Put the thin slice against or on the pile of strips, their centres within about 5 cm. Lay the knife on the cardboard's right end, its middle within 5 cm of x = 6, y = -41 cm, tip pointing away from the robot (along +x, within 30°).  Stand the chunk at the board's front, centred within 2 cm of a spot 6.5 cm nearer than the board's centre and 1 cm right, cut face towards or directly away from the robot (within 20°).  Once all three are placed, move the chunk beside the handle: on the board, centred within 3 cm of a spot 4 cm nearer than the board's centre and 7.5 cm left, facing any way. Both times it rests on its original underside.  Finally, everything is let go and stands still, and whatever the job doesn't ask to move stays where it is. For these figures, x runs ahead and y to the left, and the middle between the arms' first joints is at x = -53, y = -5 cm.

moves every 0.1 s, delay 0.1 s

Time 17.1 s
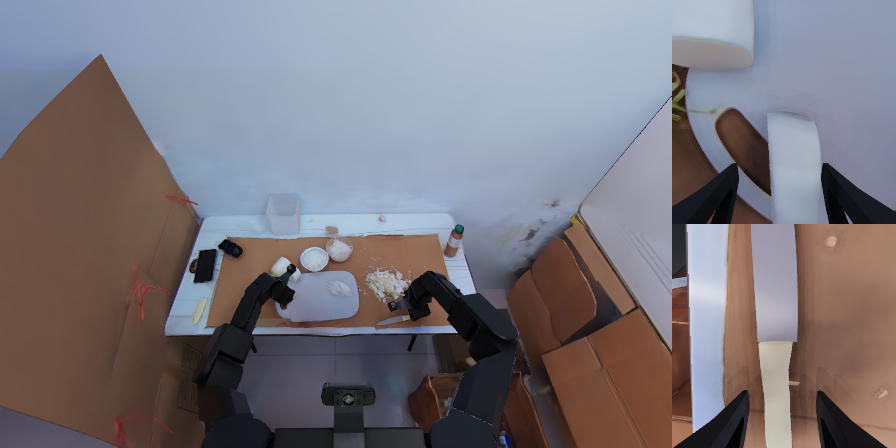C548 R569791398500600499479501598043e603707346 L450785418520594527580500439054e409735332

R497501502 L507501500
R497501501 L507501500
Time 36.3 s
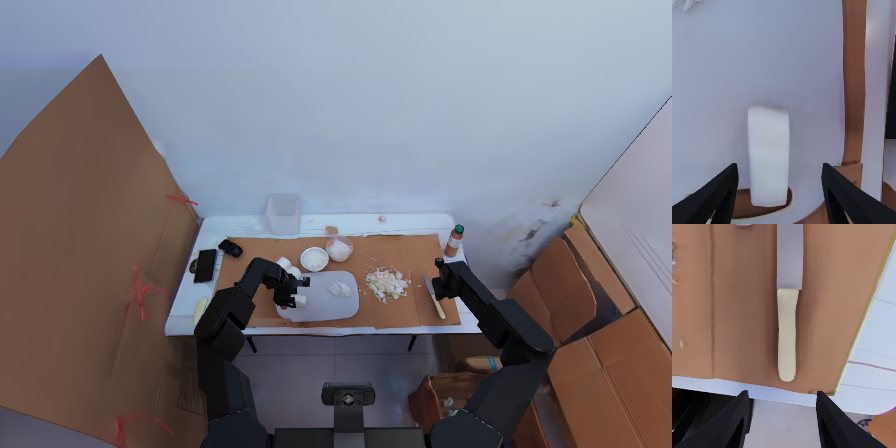C548 R594772407499600500598501518043e618699336 L457777409533594497500496400055e413709350

L487456510504500499500e484471500
L493470508503500500500e491477501
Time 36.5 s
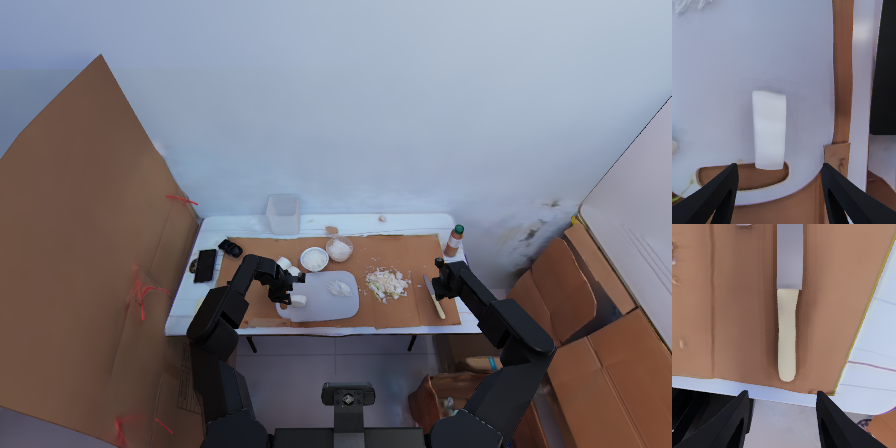C548 R594772407499600500598501518043e618699336 L456769410536593498501497400055e410705350

L492486505503501503500
L498495502
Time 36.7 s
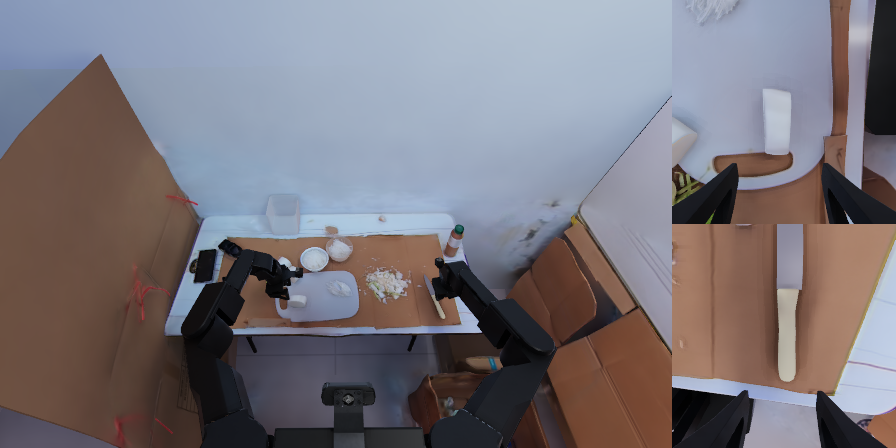C548 R594772407499600500598501518043e618699336 L454766411535594499501499400055e409703350

L500495501
L498495502
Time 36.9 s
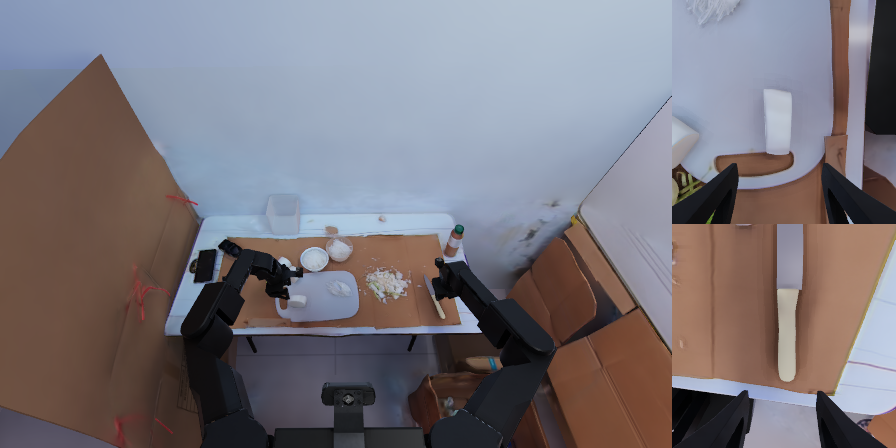C548 R594772407499600500598501518043e618699336 L455766411535594499500499400055e409703350

L498495502
L498497502
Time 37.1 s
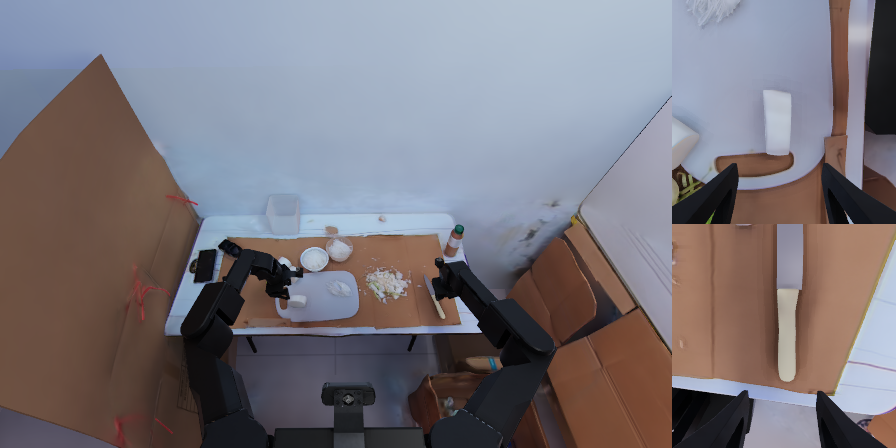C548 R594772407499600500598501518043e618699336 L455766411535594499500499400055e409703350

L499497502
L499497502
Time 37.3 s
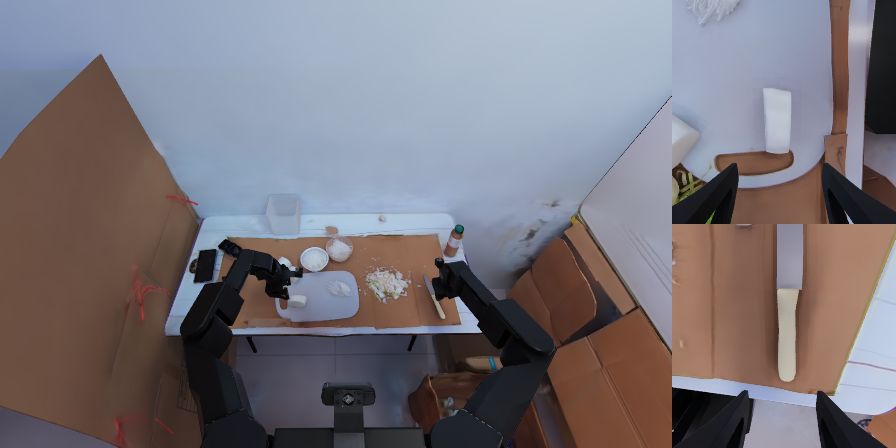C548 R594772407499600500598501518043e618699336 L454766411535594499500499400055e409702350

L500497502
L499497502
L500497501
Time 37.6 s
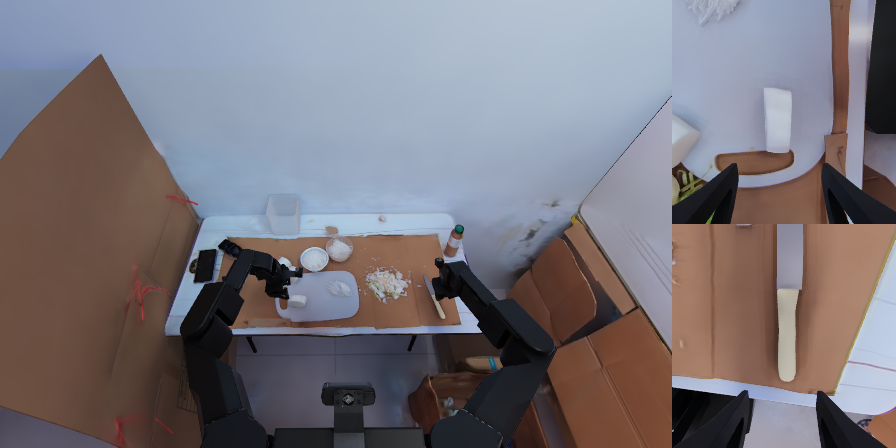C548 R594772407499600500598501518043e618699336 L454766411534594500500500400055e409702350

L500498501
hold
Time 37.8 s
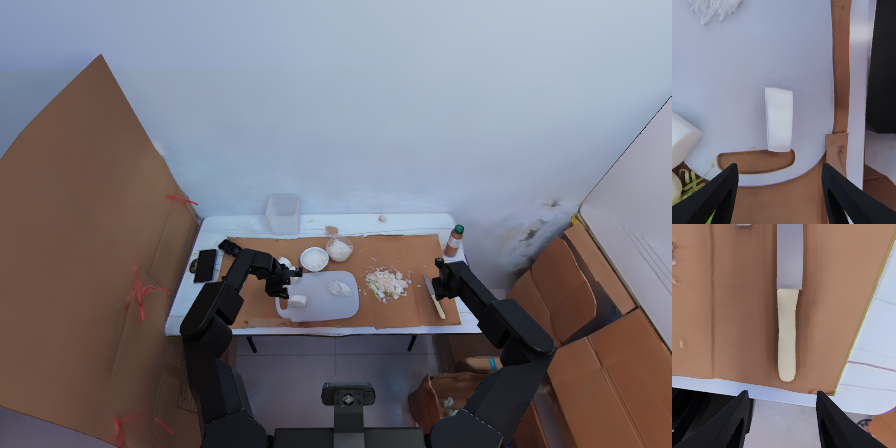C548 R594772407499600500598501518043e618699336 L454765411534594500500500400055e409702350

hold
hold
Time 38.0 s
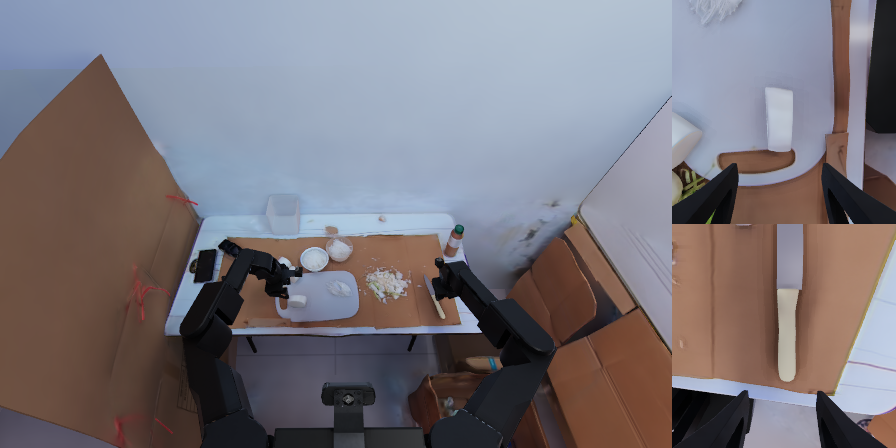C548 R594772407499600500598501518043e618699336 L454765411534594500500500400055e409702350

hold
hold
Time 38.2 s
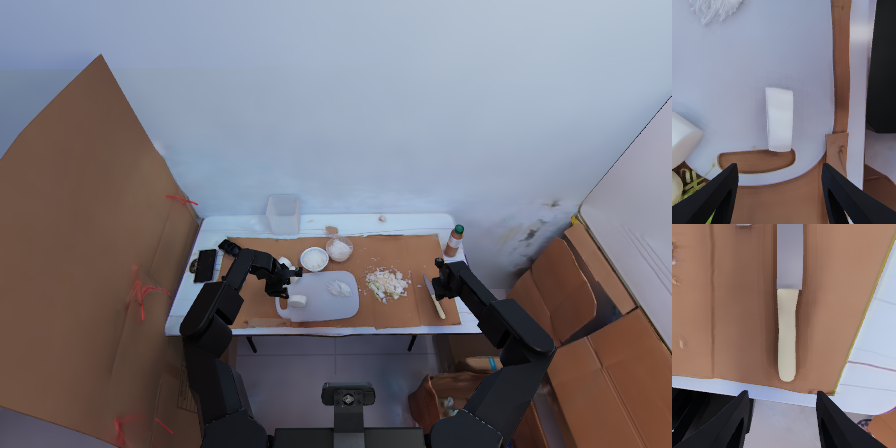C548 R594772407499600500598501518043e618699336 L454765411534594500500500400055e409702350

hold
hold
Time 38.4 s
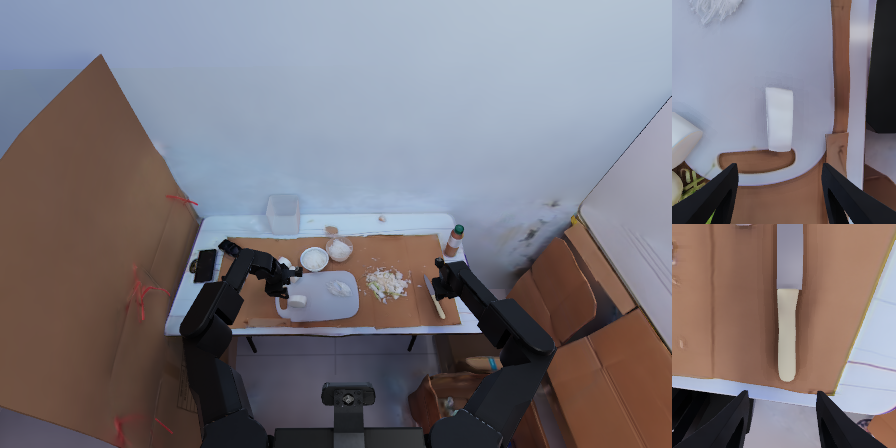C548 R594772407499600500598501518043e618699336 L454765411534594500500500400055e409702350

hold
hold
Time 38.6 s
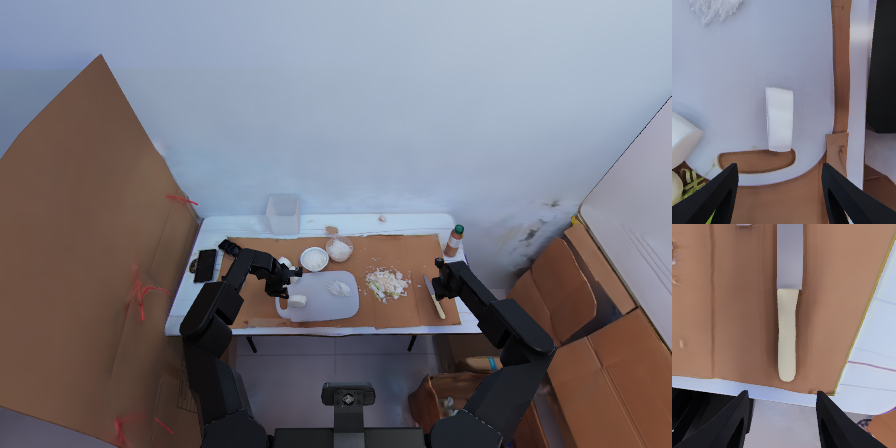C548 R594772407499600500598501518043e618699336 L454765411534594500500500400055e409702350

hold
hold
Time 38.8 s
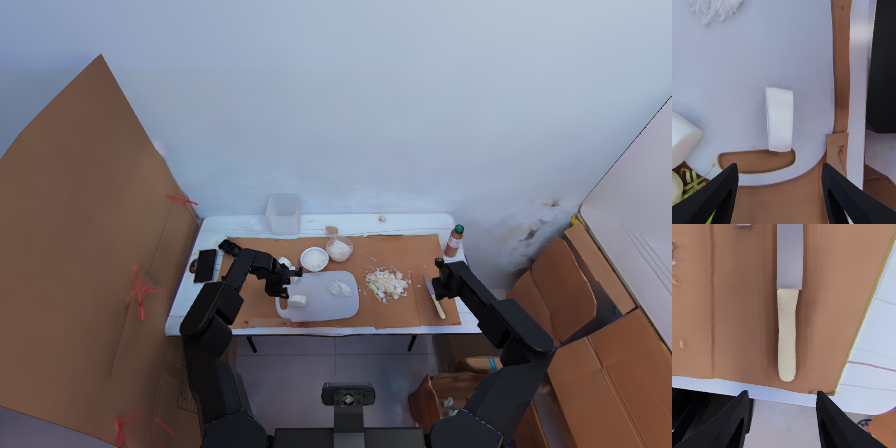C548 R594772407499600500598501518043e618699336 L454765411534594500500500400055e409702350

hold
hold
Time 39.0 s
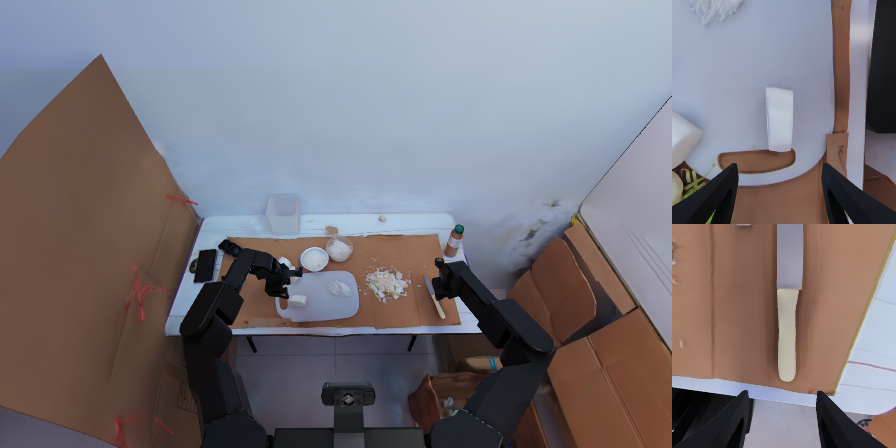C548 R594772407499600500598501518043e618699336 L454765411534594500500500400055e409702350

done
